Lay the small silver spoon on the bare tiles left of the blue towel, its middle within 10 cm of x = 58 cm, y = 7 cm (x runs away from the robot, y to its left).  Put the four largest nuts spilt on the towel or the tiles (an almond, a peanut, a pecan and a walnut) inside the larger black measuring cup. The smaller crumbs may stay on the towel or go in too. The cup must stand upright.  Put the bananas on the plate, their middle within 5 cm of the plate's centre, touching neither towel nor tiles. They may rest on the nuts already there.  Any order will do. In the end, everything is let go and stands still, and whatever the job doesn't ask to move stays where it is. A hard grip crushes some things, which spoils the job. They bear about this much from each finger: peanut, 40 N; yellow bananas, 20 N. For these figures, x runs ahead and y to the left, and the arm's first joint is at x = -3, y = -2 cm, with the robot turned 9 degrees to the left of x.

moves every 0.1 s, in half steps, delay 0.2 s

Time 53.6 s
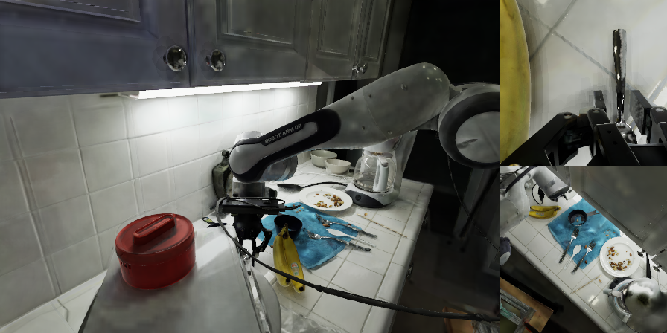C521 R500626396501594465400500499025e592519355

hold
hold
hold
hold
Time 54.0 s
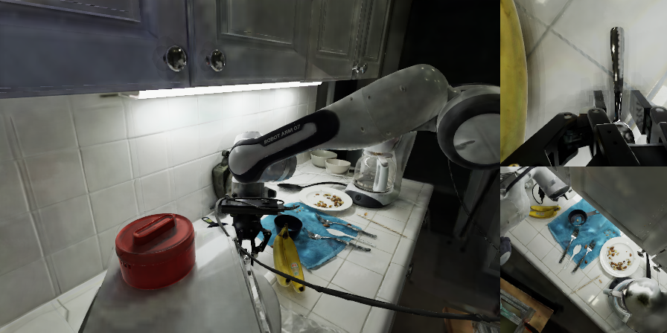C521 R500627396501594465400500499025e591519355

hold
R502482498
R502464498
R504434498
R508408499
R533406491510498499540
R558416486518496500540
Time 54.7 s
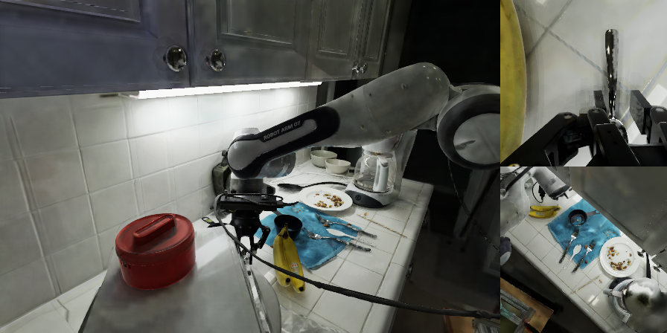C521 R499621396501594465400500497025e593517354

R589448477528492499540
R612476469534490497540
R608494469532490499538
R608502467532490501529
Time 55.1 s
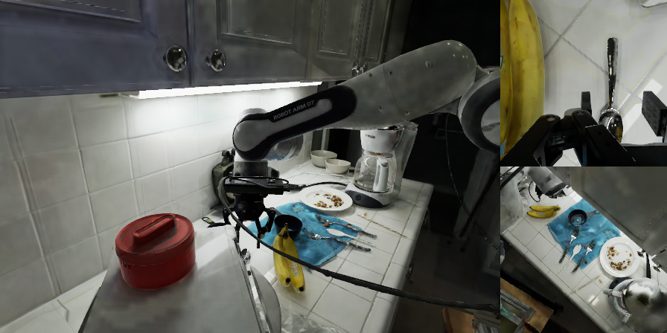C521 R504611396500596473400499494054e598510350

R599502472530492501520
R593500477528492501512
R574498479522496502500
R562496482518496502500
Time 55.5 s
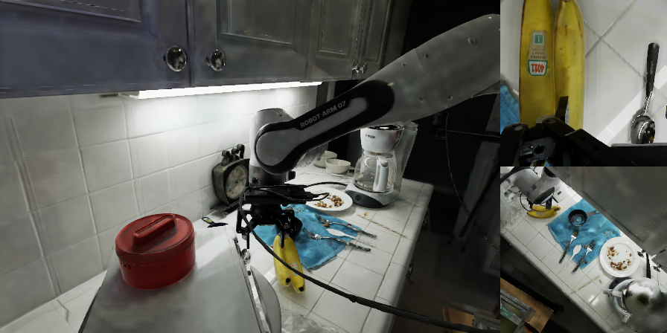C521 R514612393502599485401500489083e607501343

R556496486518496502500
R549496489518496502500
R545496489516498502500
R539496488516498504500
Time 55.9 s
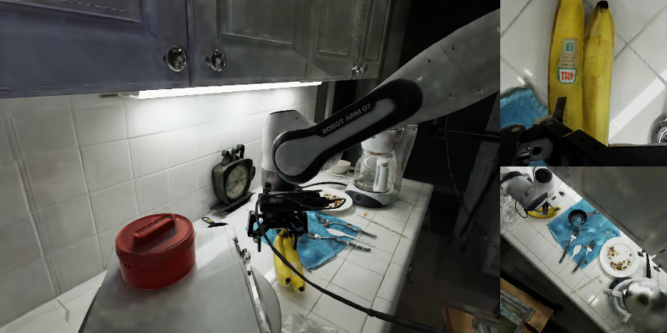C521 R520612391502600491401501486083e613497340

R537496490516498504500
R537496490516498504500
R537496490514498501500
R531494491512498501500
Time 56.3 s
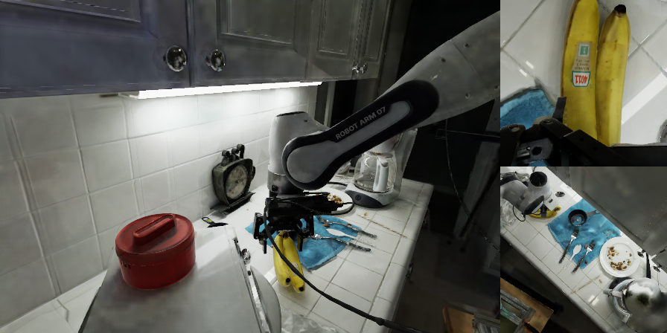C521 R523613391501600495401500486083e616495339

R525494492510498501500
R521494494510498503500
R517494496508498503500
R517494496508498503500
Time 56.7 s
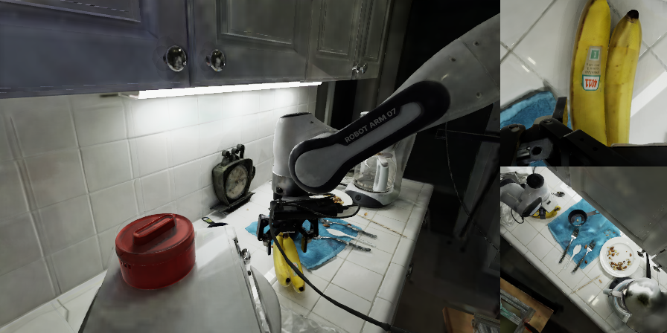C521 R525613390501600497401501485083e618494338

R516494498508498503500
R515496495508500501500
R511496495
R507498495
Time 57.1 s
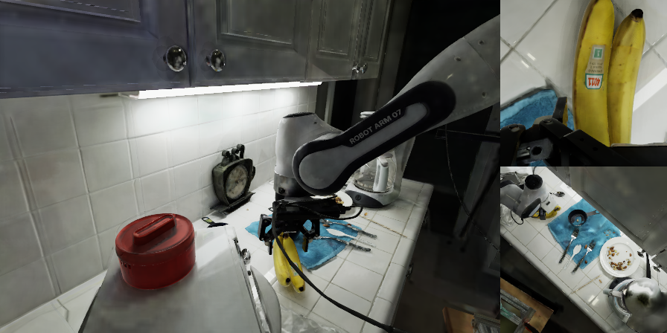C521 R527612390501600499401501485083e620494337

hold
hold
R498502504
R496502504
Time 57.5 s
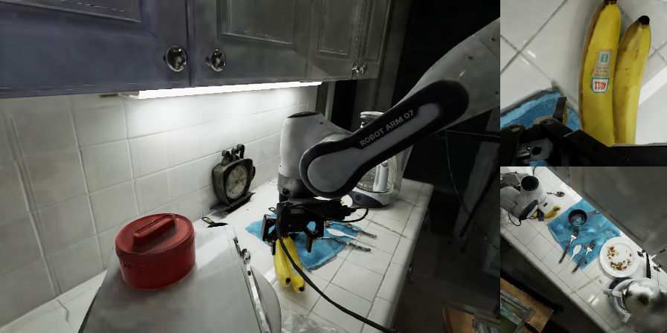C521 R528612389500600501401500485083e621493336

R496502504
R496502504
R496502504
R496502504
R496502504
R496502504
R496514504498504500500
R496528504498510500500
R496544504498514500500
R496556502498516500500
R496558500498512502500
R498556498498508502500
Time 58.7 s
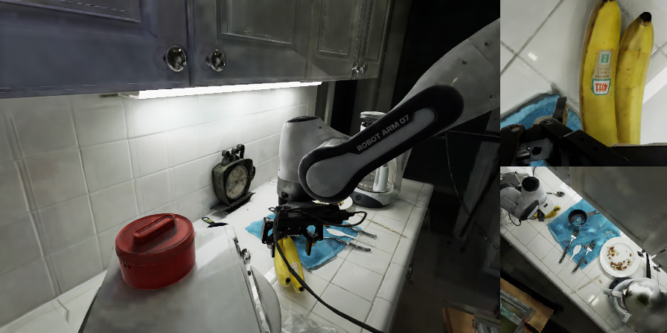C521 R527616390501600501401501490083e619494337

R501548494
R501540492
R501528492
R501522490
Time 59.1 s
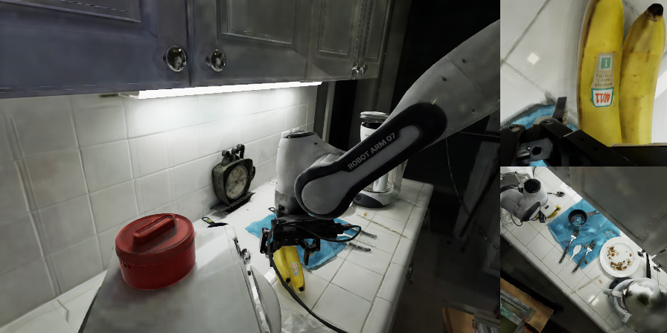C521 R527624391502600502400502492083e615496339

R501514490496502504500
R501512488496502504500
R501508488496502504500
R501506488496502504500
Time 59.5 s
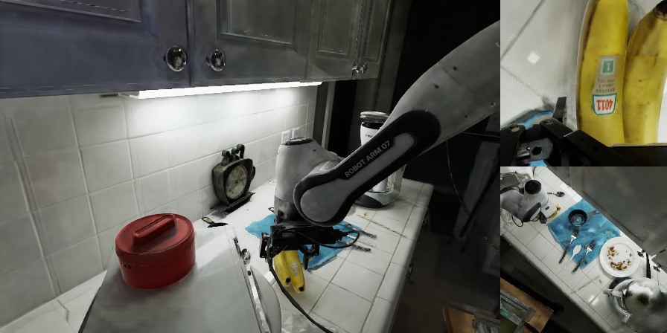C521 R527626391502600503400502492083e613497339

R501504488494502503500
R501502488494502503500
R501502490496502504482
R503500492498500502482
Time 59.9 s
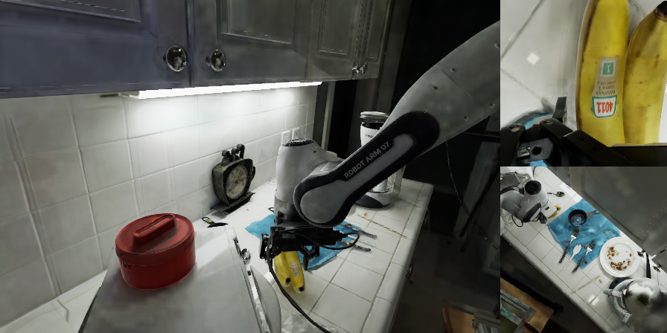C521 R527627390501600502400502493083e613497339

R502500496498498502485
R502498496498498502494
R502498498
R502498496
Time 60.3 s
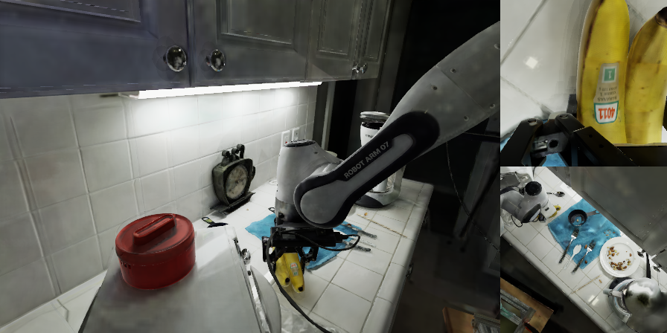C521 R527627390500600500400501494065e613497339

R502498496
R502498498
R502498498
R502498498
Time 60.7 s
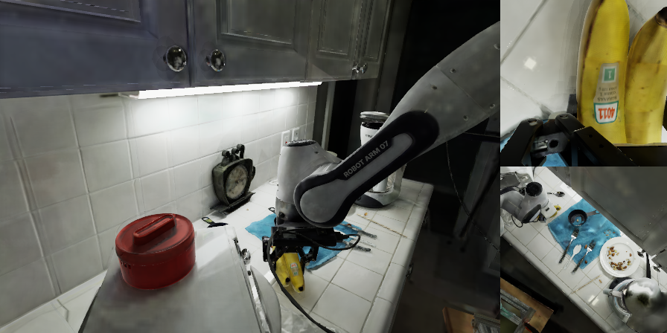C521 R527627390500600500400500493065e613497339

R502498498
R502494498
R502490498
R502478498
R500466500
R500456500
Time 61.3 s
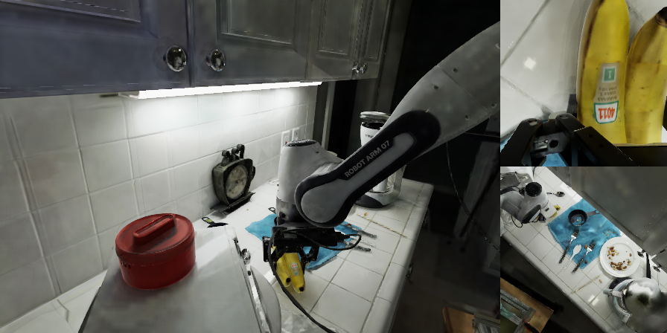C521 R527627389500600500400500493065e614496339

R500446502
R502448502
R504452502
R504464504
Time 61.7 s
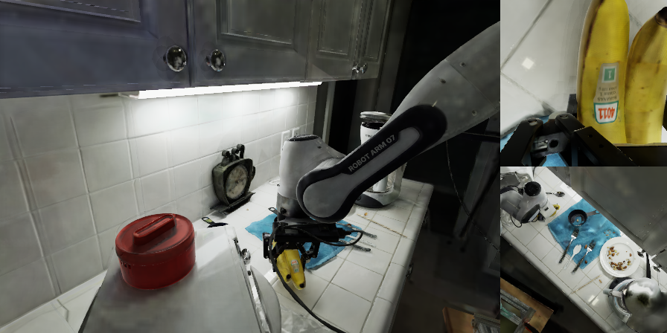C521 R527623389499600500400499493065e616495338

R503474506
R501482506
R501486508
R501488508
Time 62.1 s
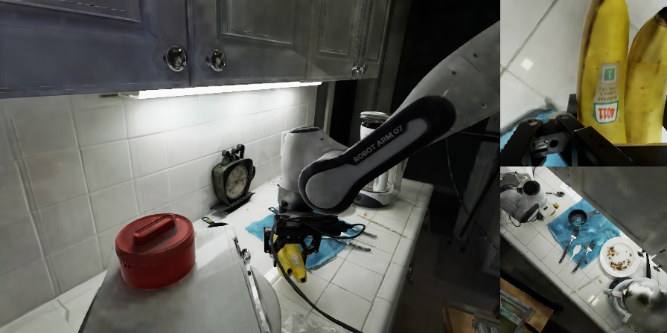C521 R527620388498600499400498493065e618494338

R499490510
R497492512
R497496510
R499500508
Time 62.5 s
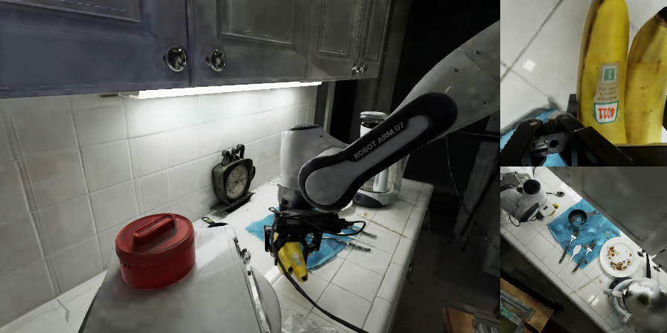C521 R527618389499600499400499492065e619494337

R500504504
R500506502
R498506500
R498506500
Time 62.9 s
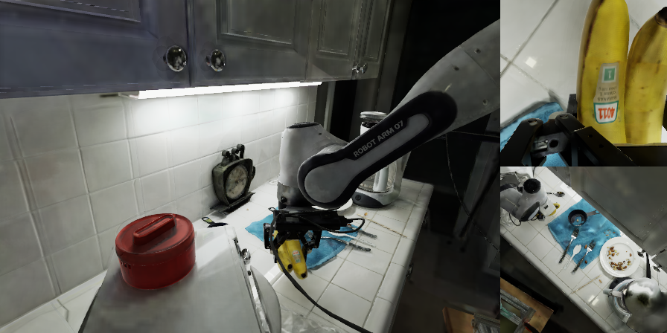C521 R528617390500600500400500493065e619494338

R498506500
R498504500
R498504500
hold
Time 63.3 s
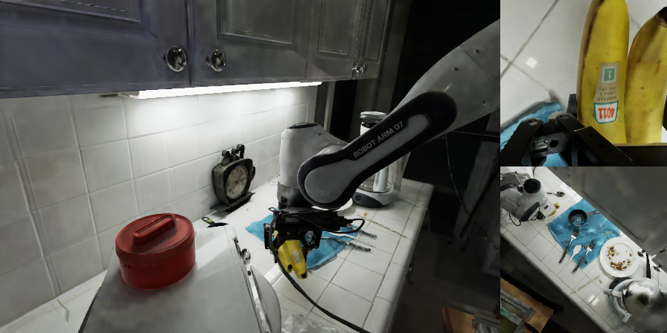C521 R528618390500600500400500493065e619494338

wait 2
R496498500
R507494511
R518490522
R536480544500498500500
R552472558
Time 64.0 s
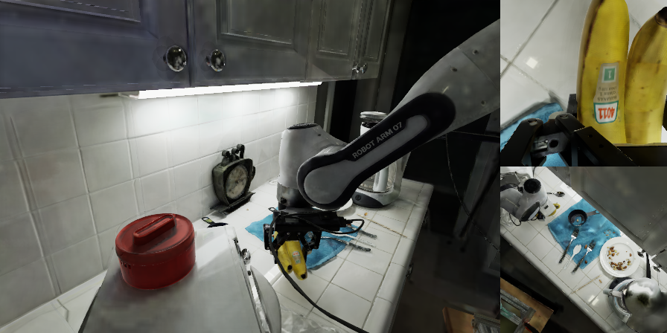C521 R528618390500600500400500494065e619494338

R548472547500494500500
R555466550498492500500
R559464550498492500500
R565462557498490500500
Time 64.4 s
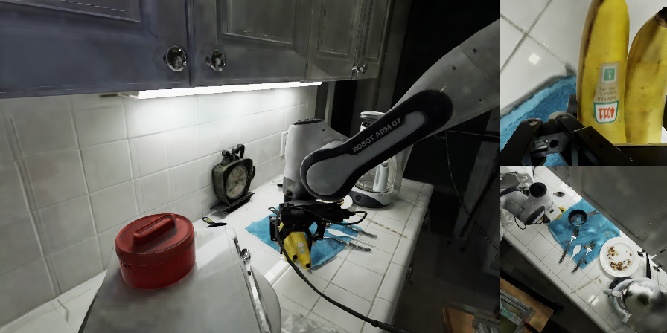C521 R533616399501600501400501495065e620494339

R566466567498490502500
R565468573498490502500
R557474568496490502500
R551480570496492502500
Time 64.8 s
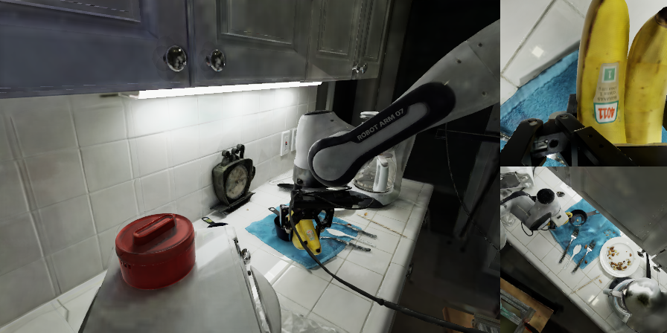C521 R541612410501600502400501493065e623493340

R545486571496492502500
R536492566496492502500
R531498571496492502500
R526504577494492501500
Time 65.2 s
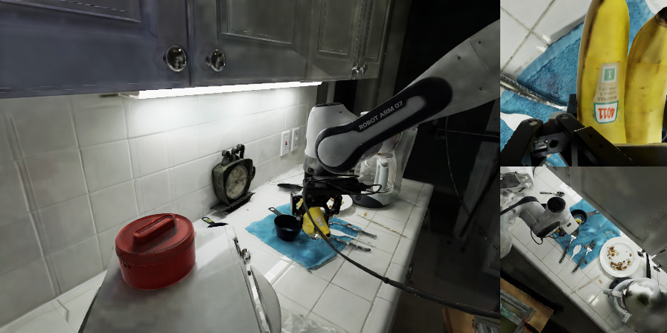C521 R549610422501600502400501492065e624493343

R521508572494492501500
R520510576494492503500
R520510580494492503500
R519508574494492503500
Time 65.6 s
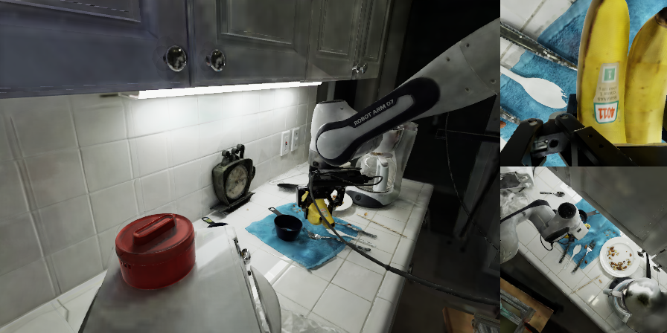C521 R554610433502600503401502490065e622495347

R520508578494492503500
R520508580494492503500
R516508576493492505500
R518508580493494505500
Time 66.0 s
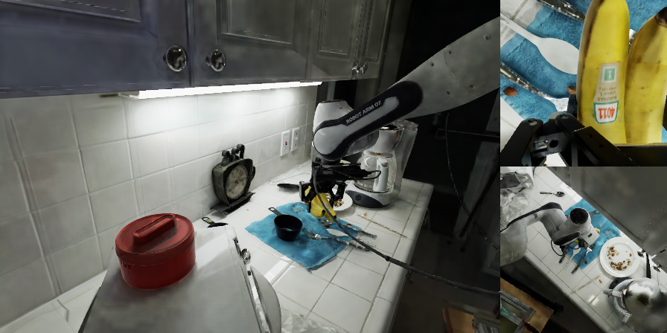C521 R559611445503600503401503488065e619498352

R520508584493494505500
R518508578493494505500
R518508582493492505500
R518510584493492505500
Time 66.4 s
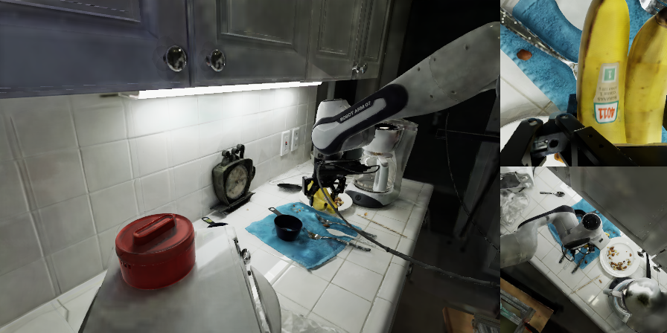C521 R564611458503600503401503487065e617502358

R516510580493492505500
R516510584493492505500
R517510588493492505500
R514510582495492508500
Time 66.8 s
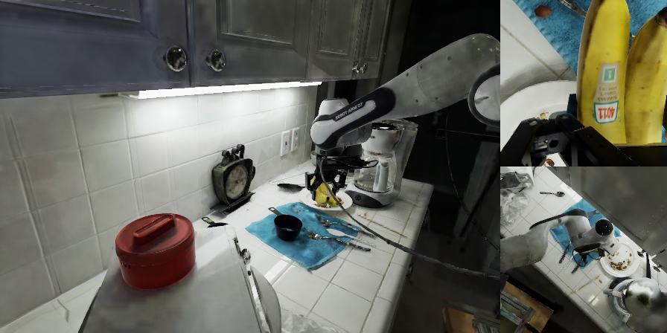C521 R568612469503600502401504486065e614507365

R515510586495492508500
R517512588495492508500
R511510573495494508500
R507520567495494508500
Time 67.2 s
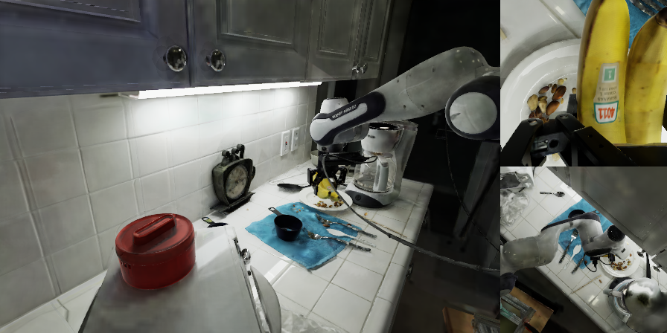C521 R573612481504600502401504484065e613514372

R502528559493494507500
R496528542493492509500
R491534529495494510500
R488536517495494510500
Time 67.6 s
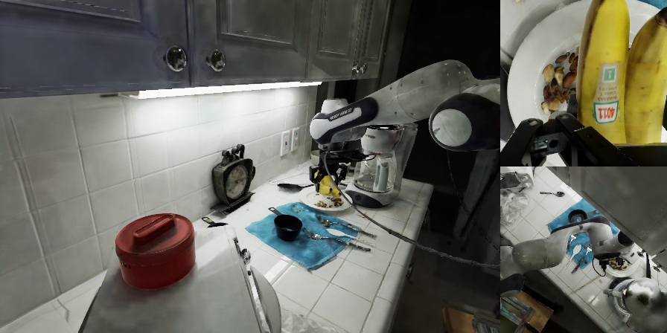C521 R576615490505600502401505484065e612520378

R487536507495494510500
R487528505495494510500
R489524505497496512500
R491522507497496512500
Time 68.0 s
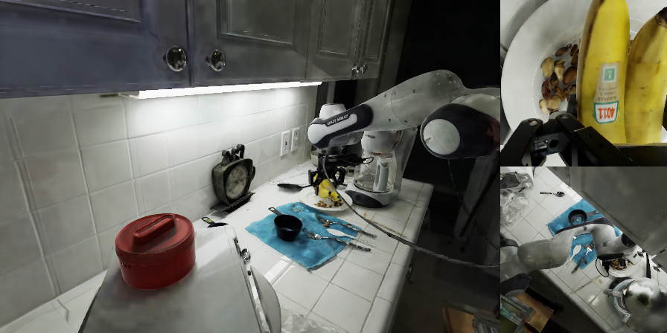C521 R576620491505600501402506483065e612524381

R491520507499496512500
R491522509499496512500
R489524509499496512500
R489522509501496512500
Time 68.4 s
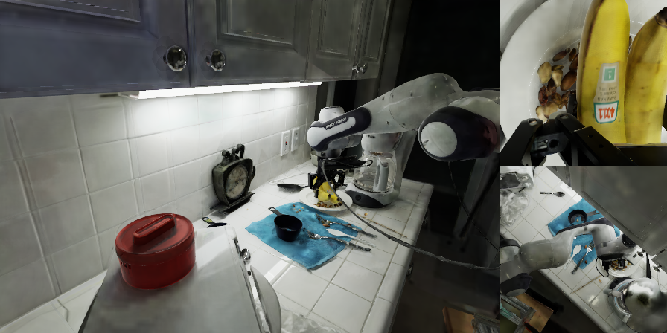C521 R576622491506600500402506483065e611525381

R489518509501496512500
R489512509501496512500
R491508507499496512500
R491508507499496512500
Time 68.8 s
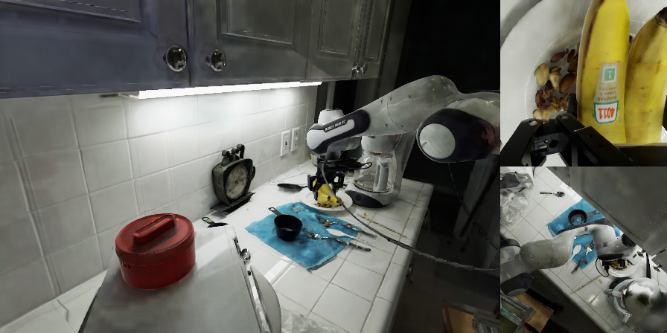C521 R576624491506600500402506483065e611526382

R491508507499496512500
R493508507501496510500
R495506506501498506518
R498506502500498504518
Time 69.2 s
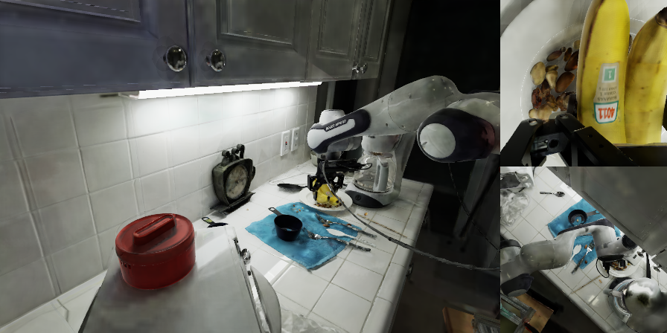C521 R575624492502600500402502482065e612526382

R498504498500500500516
R498504496500500500507
R498504496
R500504496
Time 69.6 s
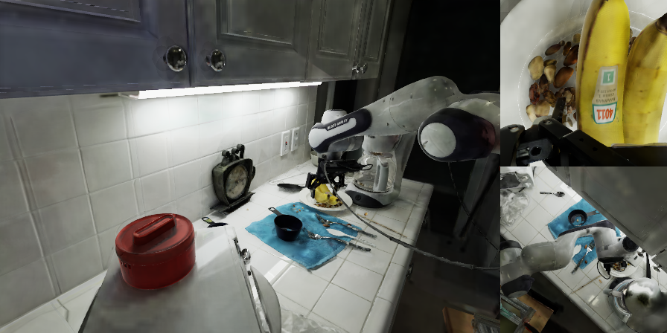C521 R574624493500600500402500481083e612526383

R502504496
R504502496
R504502496
R502500496
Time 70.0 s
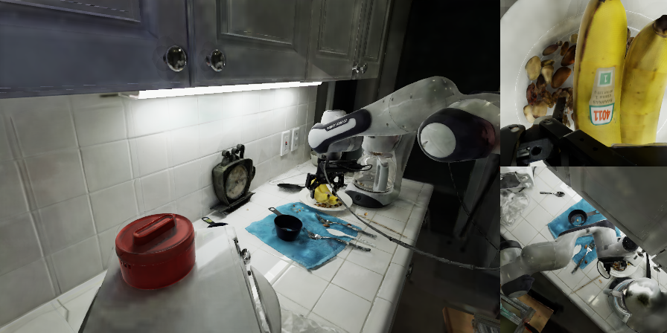C521 R574625492500600500402500481083e612526383

hold
hold
hold
R502496498
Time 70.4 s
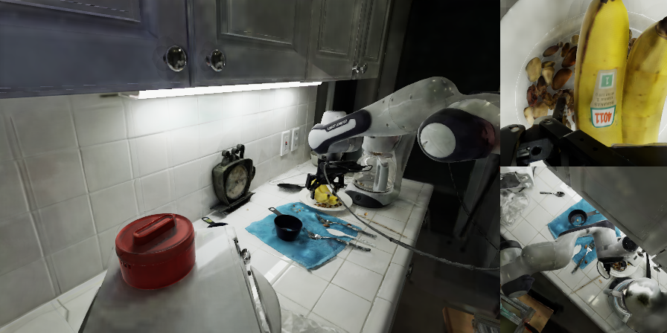C521 R574625492500600500402500481083e612526383

R502496498
R502496498
R502496498
R502496498
R502498498
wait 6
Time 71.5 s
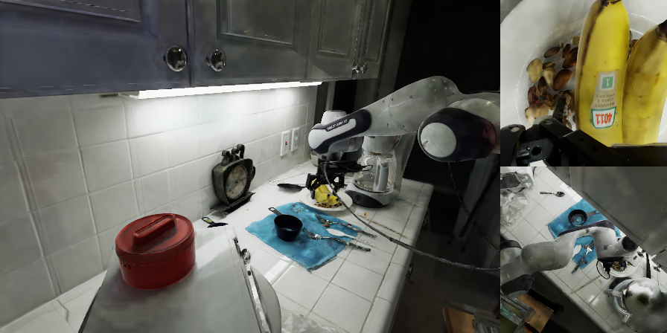C521 R574625492500600500402500481083e612525382

R500480500
R500462500
R500434500
R502412498
R507410487
R514416481496502496500
R521438470501518494500
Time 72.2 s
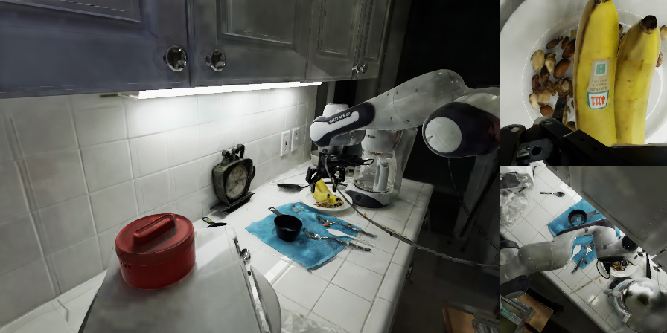C521 R574615492498600502402498482083e613522380

R530460459505532492500
R538482442507542491500
R543494432511546491500
R547502428513548493460
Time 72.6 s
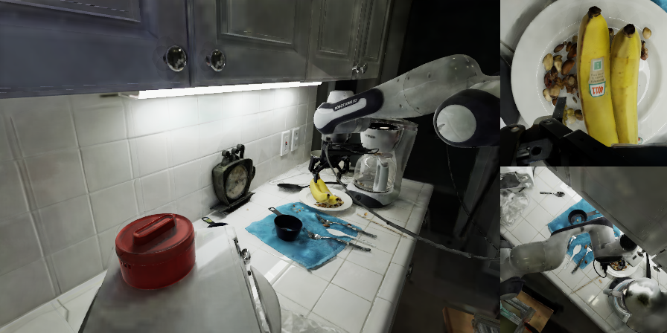C521 R576606489500600504400500495083e615515375

R552504427513548493460
R557506431513548495460
R561506436515548495460
R562508444515548495464
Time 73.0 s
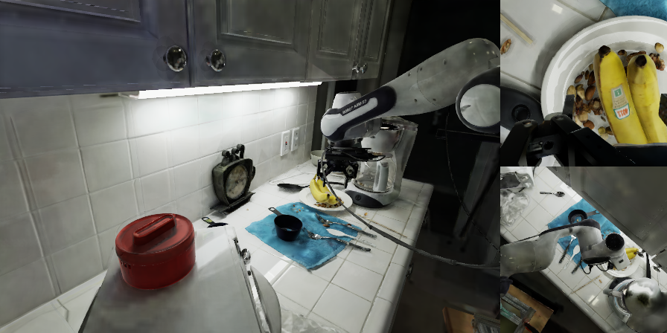C521 R583607480504599510402502520062e617507366

R564510448515548495473
R561514456515548495482
R560516466515548495492
R561520476515542495500
